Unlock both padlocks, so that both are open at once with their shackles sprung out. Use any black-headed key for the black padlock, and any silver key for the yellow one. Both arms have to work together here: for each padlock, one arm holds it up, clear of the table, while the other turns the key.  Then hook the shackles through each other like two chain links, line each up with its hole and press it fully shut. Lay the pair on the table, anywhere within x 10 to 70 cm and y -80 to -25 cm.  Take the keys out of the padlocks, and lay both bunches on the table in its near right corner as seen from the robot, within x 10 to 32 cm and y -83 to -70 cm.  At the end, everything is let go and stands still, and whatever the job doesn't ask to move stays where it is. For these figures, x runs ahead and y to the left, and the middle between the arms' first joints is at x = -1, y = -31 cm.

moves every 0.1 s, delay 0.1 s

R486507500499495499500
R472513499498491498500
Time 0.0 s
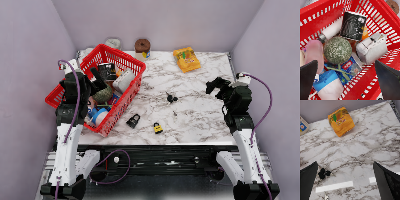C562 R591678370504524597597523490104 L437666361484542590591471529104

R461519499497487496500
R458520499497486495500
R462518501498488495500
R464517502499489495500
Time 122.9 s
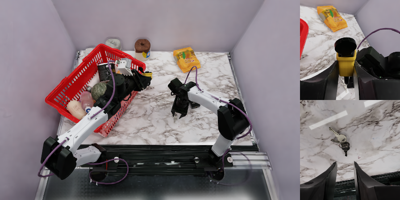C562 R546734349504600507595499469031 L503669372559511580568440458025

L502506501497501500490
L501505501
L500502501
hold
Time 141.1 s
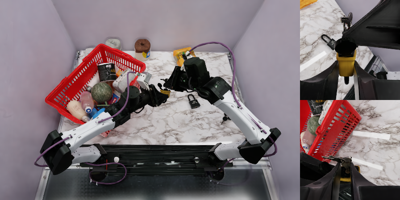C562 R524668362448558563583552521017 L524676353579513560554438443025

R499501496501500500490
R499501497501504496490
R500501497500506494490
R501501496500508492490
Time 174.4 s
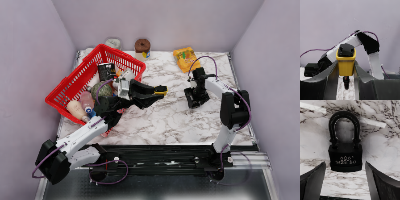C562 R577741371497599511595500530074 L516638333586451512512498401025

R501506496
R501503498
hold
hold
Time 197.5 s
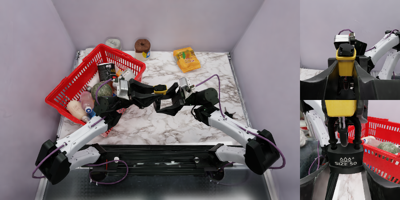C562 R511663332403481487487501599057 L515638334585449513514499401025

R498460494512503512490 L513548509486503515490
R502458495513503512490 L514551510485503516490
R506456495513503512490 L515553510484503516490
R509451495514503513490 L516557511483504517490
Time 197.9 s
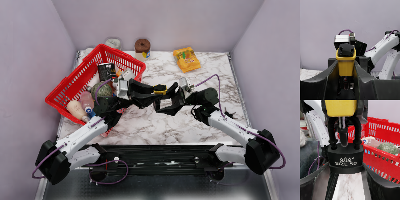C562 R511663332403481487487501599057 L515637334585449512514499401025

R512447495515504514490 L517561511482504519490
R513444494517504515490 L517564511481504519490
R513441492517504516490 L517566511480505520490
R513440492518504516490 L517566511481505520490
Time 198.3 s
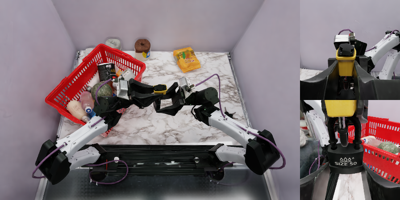C562 R511663332403481487486502599057 L515638334585449513514499401025

R512440492518504516490 L517565510481505520490
R509452493514503513490 L513550508485504516490
R506463495511502510490 L510536505489503511490
R506467496510502510490 L509531505491502510490
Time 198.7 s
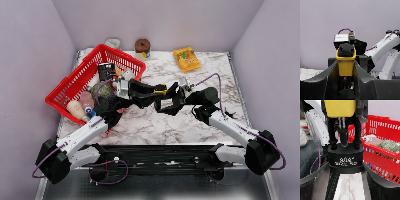C562 R512663332402482487486503599057 L515638334585450513514498401025

R505476496508501508490 L507522503493502508490
R504484497506501506490 L504516502495501506490
R503490497505501505490 L503511501496501504490
R502495498504500504490 L502507500498501503490
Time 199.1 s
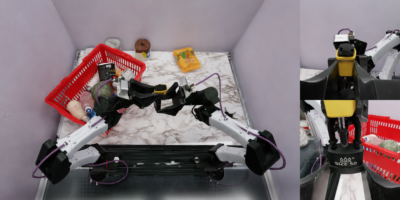C562 R512663332402482487486504599057 L515638334585450513514498401025

R502499498503500503490 L501503499499501502490
R502501498503500502490 L500501498
R501504498503500502490 L500502498
R501507498503500502490 L500502499
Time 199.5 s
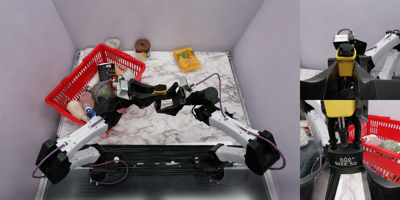C562 R512663332403482487486504599057 L515638334585449513514499401025

R501510498503500502490 L500502499
R501512499503500502490 L501502499
R501512499502500502490 L501502499
R500511500
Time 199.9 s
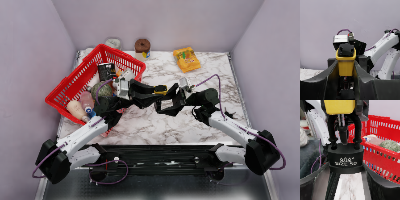C562 R512664332403481487486502599057 L516638333586450511512499401025

R500510500
R500509499
R500509499 L499498500
R500508499 L499498500
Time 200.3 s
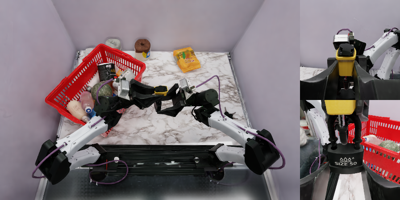C562 R512665332403481486486502599057 L516639334587452512512497401025

R500507500 L499497500
R499505500 L499495499
R499504500 L498494499502499498490
R500504499 L498493499502499498490
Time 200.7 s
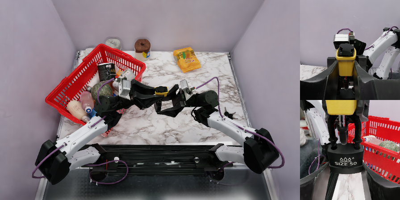C562 R512666332403480487486500599057 L516640334588453512512496401025

R500504500 L498493499502499498490
R500503500 L498494499502499498490
R499503500 L498494499502499498490
R499503500 L497494500502499498490
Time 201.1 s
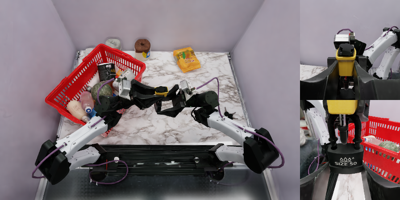C562 R512666332403479487486500599057 L516640334588453512512496401025

R500503500 L497494500502499498490
R500503500 L498494499502499498490
R500503500 L498494499502499498490
R499503500 L498494499
R500502501 L499495498
R500502501 L499496497
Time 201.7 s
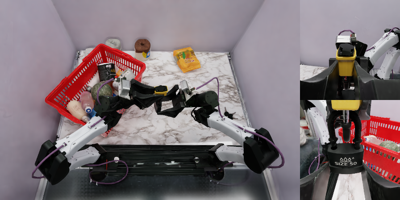C562 R512666331403480486486500599057 L516640334587452514513496401025

L500497497
L499497498
hold
hold
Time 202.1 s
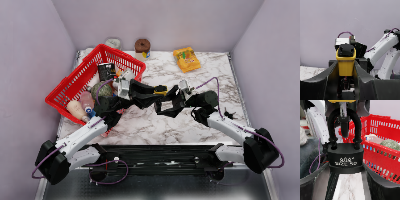C562 R512667331403481486486502599057 L516639334586451513514497401025

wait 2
R499492501503500500490 L502504500499501501490
R498485502506500500490 L503508501498502503490
R499475501509501503490 L507520503495502506490
R501463500513502507490 L510530506492503509490
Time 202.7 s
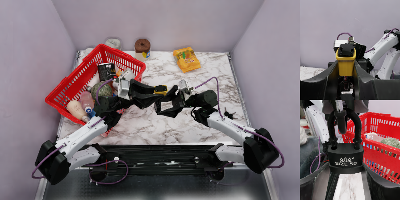C562 R512668332402482487486503599057 L516639334586451513513498401025

R503459498514502509490 L511536506490503511490
R504459498513502509490 L512541508488503512490
R502464499512502508490 L511539507489503511490
R501463498512502508490 L511540508489503511490
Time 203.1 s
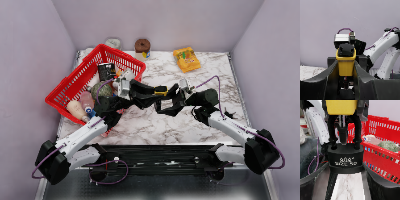C562 R512665332403481486486500599057 L516639334587452513513497401025

R500462498512502509490 L511540508489503511490
R500462498512502509490 L512540508488503511490
R499462497512502509490 L512541507488503512490
R499461497512502509490 L512542508488503512490
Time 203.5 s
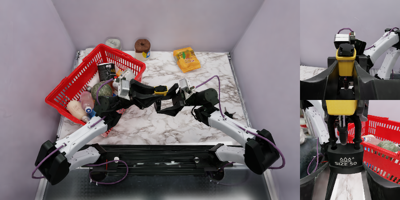C562 R512665332403482487486499599057 L516639334587452513513497401025

R498460497512502509490 L512542508488503512490
R498460497512502510490 L512543509488503512490
R497460496512502510490 L513543509487503512490
R497460496512502510490 L513544509487503513490
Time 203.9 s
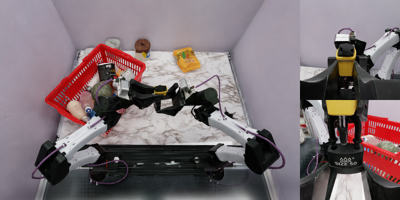C562 R512664332403482487487499599057 L515639334587452513514498401025

R497460496512501510490 L513545509487503513490
R497460495512501510490 L513546509486504513490
R496460495511501510490 L514547510486504513490
R496460495511501510490 L514547510486503513490
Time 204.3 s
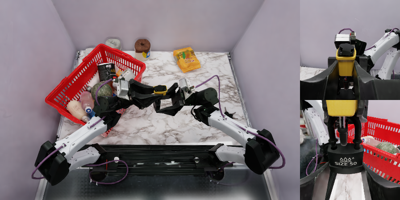C562 R511664333403481487487498599057 L515638334586451513514498401025

R496460495512501509490 L514547510486503513490
R495461494512501509490 L514548510486503514490
R500458495512501510490 L515550510485504514490
R505457495513501510490 L516552510484504515490
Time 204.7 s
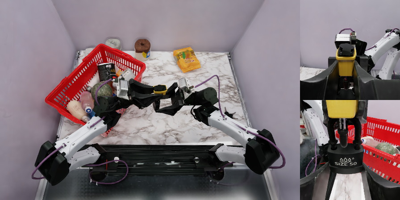C562 R510663333403481488488498599057 L515638334586451513514499401025

R509452494514501511490 L517556510483504516490
R512448494515501512490 L517560511482504517490
R513445493516501512490 L518562511481505518490
R513441491517501513490 L518564511481505518490
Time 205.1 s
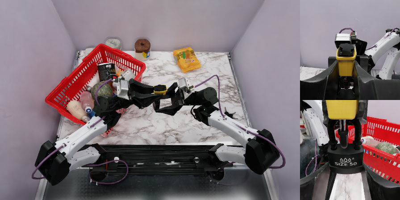C562 R511664333402482487487499599057 L515639334586451513514498401025

R512440491518501514490 L517563510481505518490
R511439491518501514490 L516561508482505517490
R508451492515501511490 L512545506486504513490
R506462494511500508490 L509532504490503509490
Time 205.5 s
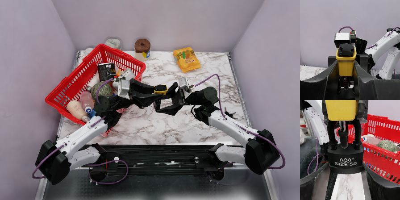C562 R511664333402483487487501599057 L515639335587452514514498401025

R505466495510500508490 L508527504492503508490
R504475495508499506490 L506519502494502505490
R503483496506499504490 L504512501496502503490
R503489496505499503490 L502506500498501502490
R502493497504499502490 L501502498499501501490
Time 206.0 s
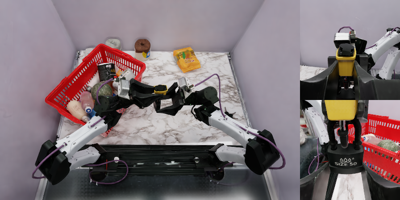C562 R511664333402483487486501599057 L515639335586452513514498401025

R502497498503499502490 L500500498499501500490
R502498498503499501490 L500499498500501500490
R502501498503499501490 L500499498
R501503498 L500499498
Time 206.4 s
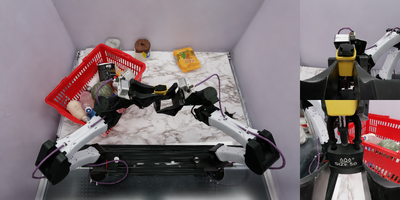C562 R511665332402483486486501599057 L515639334586451513514498401025

R501505498 L500499498
R501506499503499502490 L500499498
R501505499503499502490 L500499498
R500502500503499502490
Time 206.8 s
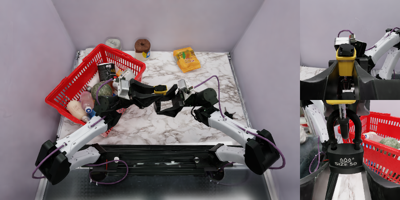C562 R512667332402484487486502599057 L515639334587452513514498401025

R500499500503499502490
R500497500503499502490
R501497500
R500498500
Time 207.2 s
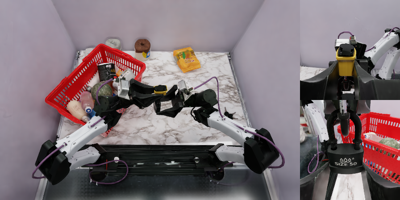C562 R512668332402483486486500599057 L515639334587452513514499401025

hold
hold
hold
hold
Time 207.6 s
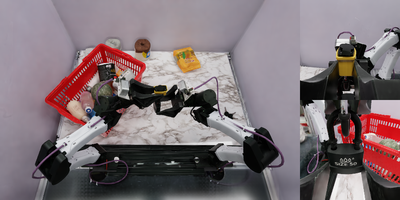C562 R511668332403482485485499599057 L515639334587452513514499401025

hold
hold
hold
hold
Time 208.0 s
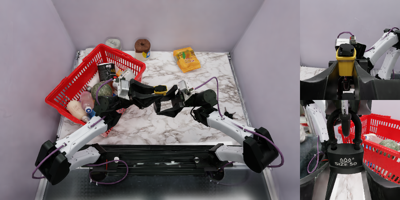C562 R512668332403482485485499599057 L515639334587452512513498401025

R501494502501500499490 L501502501499500500490
R503489503502500498490 L502505502498500501490
R503481503504501499490 L504513504496501504490
R503471501507501502490 L506521506494501506490
R503463498511501506490 L509529507491501508490
R504460495513502508490 L510536509490502510490
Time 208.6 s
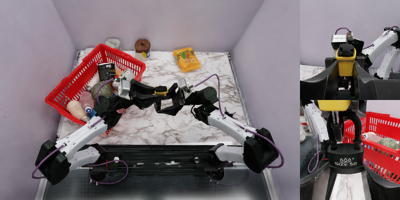C562 R512666333402484485485501599057 L516640334587453512512497401025

R504458495514502509490 L511540510489502511490
R504453495515502510490 L511543510488502512490
R505447495517503511490 L513549511486502513490
R506445494517503512490 L513553511485502514490
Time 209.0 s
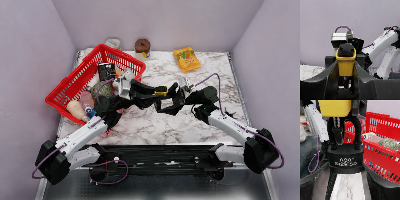C562 R512665333402484485485500599057 L516640334588453512512497401025

R506447493517503511490 L513554511485502515490
R506447493517503512490 L514557511484503516490
R506447493517503512490 L514559511483503516490
R507444493518504513490 L515561512483503517490
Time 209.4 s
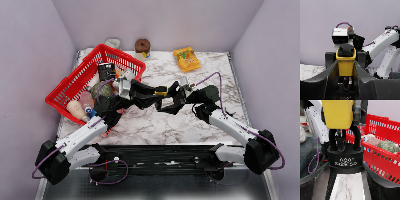C562 R512663333403484485485499599057 L516640334588454513512496401025

R507442492519504513490 L515563513482503517490
R508439492520504514490 L515566513481503518490
R508437492521504515490 L516568512481503519490
R508438492522504515490 L516568512481503519490
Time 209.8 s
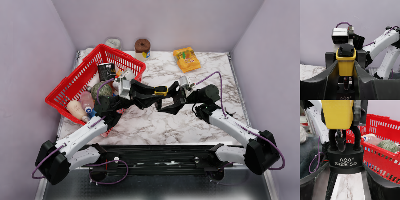C562 R512663333402484485485500599057 L516640334587453513513497401025

R508438492522504516490 L516569512481504519490
R508438492522504516490 L516569512481504519490
R508438492522505516490 L516569513481504519490
R508438492522505516490 L516569513481504519490
R508438492522505516490 L516569512481504519490
R508439492522504516490 L516569512481504519490
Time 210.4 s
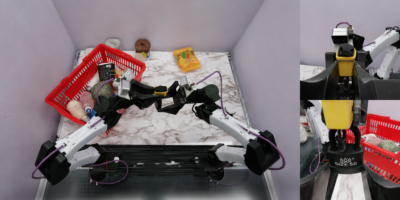C562 R513662333402484485484500599057 L516639334587452512513498401025

R507444494521504515490 L517572513480503520490
R506452495518504513490 L518579516478503522490
R505462496515504512490 L520588518475504524490
R505470498512504510490 L522595522474504526490
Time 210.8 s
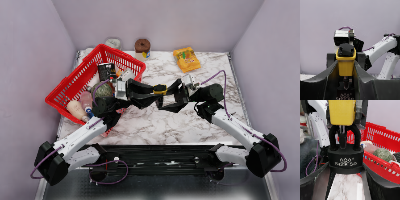C562 R513654331403481483485490598057 L514632330584446508512503401025

R505475500510504509490 L523599524473504527490
R504476500510504509490 L522599524473503527490
R504477500509504509490 L522599523473503527490
R504477500509504509490 L522598523473503527490
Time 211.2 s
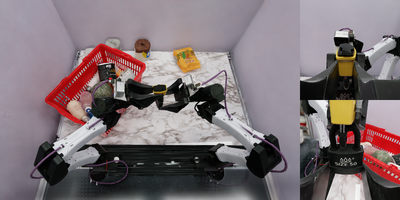C562 R513654331403481483485489598057 L514631330583445508512504401025

R504477500509504509490 L523600525472503528490
R504478500509504508490 L523601525472503528490
R504478500509504508490 L523601525472503528490
R504478500509503508490 L523601525472503528490
R504479500508503508490 L523602526471503529490
R504479500508503508490 L524602526471503529490
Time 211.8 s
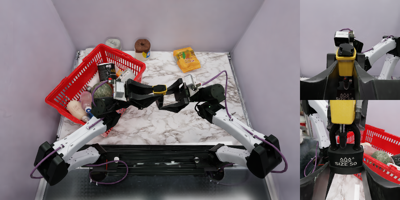C562 R513653331403480483485488598057 L514631330583444507512504401025

R504479500508503508490 L524603526471503529490
R504480500508503508490 L524603527471503529490
R504480500508503508490 L524603527471503529490
R504480500508503507490 L524603527471503529490
R503481500508503507490 L524603526471503529490
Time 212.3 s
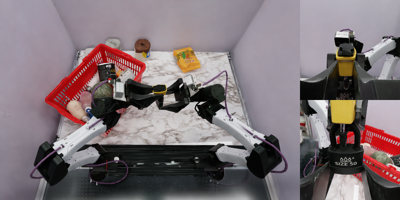C562 R513653331404480483486487598057 L514630329583444507512505401025

R503481500507503507490 L524603527471503529490
R503481500507503507490 L524603526471503529490
R503481501507503507490 L524603526471503529490
R503482500507503507490 L523603526471503529490
R503483500507503507490 L524604527471503529490
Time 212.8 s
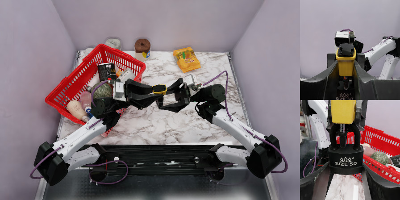C562 R513652331404479483486487598057 L514630329582444507512505401025

R500500500500500500490 L500500500500500500490
hold
L502504502
R498515502496499497490 L506518508495500505490
R494532506491498492490 L511530515491499509490
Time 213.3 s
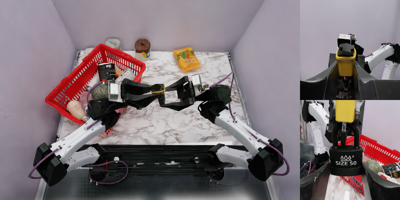C562 R515642329405472484491475596057 L511622325578438501511512401025

R492539509488497490490 L514535519490499510490
R492538508488497490490 L514535520490499510490
R492538508488497490490 L514535520490499510490
R492537508488497490490 L514535520490499510490
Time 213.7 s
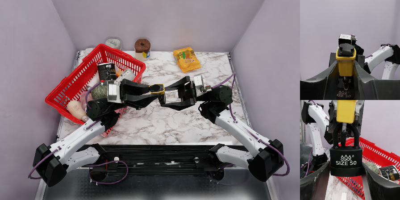C562 R515643329405472484491475596057 L512623325579438502511511401025

R493534506489497491490 L512532518491499509490
R495526503491497492490 L509526513493499507490
R497516498493496494490 L508519507495500505490
R498508496496497496490 L506511503497501503490
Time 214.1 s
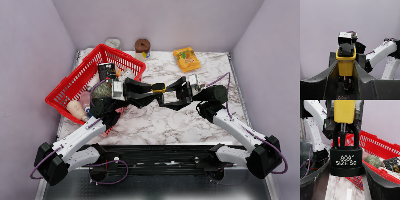C562 R514650333404476486491483598057 L513629330582443508513505401025

R498505495497497497490 L505509501498501503490
R498504495497497497490 L505508500498501503490
R498504495497497497490 L505508500498501503490
R498504495497497497490 L505508500498501503490
R498504495498497497490 L505508500498502502490
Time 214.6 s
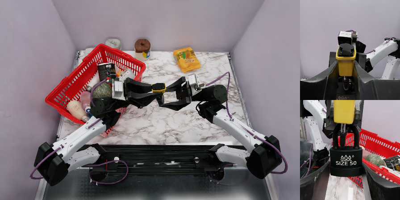C562 R514650333404477487490483598057 L513629330582443508513505401025

R498503495498497498490 L505507500498502502490
R498503494498497498490 L505507499499502502490
R498503494498497498490 L504507499499502502490
R498503495498497498490 L504507499499502502490
R498503495498497498490 L504507499
R501504495498497498490 L504507500
R503506495498497498490 L504507500
R506508495498497498490 L504507500
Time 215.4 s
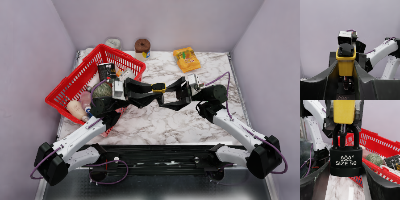C562 R514651333404477487490484598057 L513630331582444509513505401025

R507509495499497498490 L504505499
R508509495500497499490 L502502497
R508508494500497499490 L500499496
R506509493501496499490 L499496495
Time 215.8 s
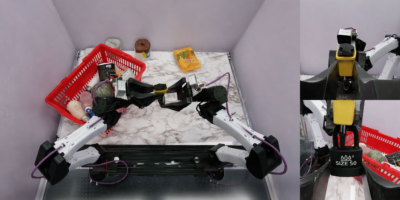C562 R516654333403478487490486599057 L515632331584447509512503401025

R504510493501496499490 L498493496
R503508494501497500490 L496491497502499497490
R502510495 L496490498502499497490
R501512496 L495490498502498496490
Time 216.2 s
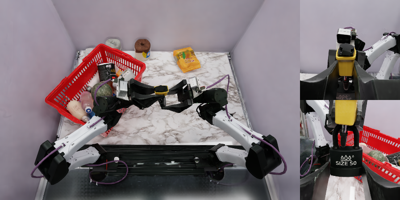C562 R517655332404477486489484598057 L516634331585448508510502401025

R501514497498498498490 L495489498503498496490
R501515498498498497490 L495490498503498496490
R501516498498498497490 L495490499502498497490
R501513498498498498490 L495490498502498497490
